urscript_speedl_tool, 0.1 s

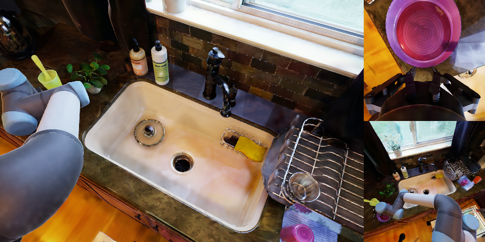R -498 771 455, 0 100 0, 79 0 62, 45. Camera 805, -1 84 54, 100 1 0

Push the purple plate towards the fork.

speedl(in_tool([0.016, 0.011, -0.140, 0.00, 0.14, 0.01]), a=5)
rq_move(120)
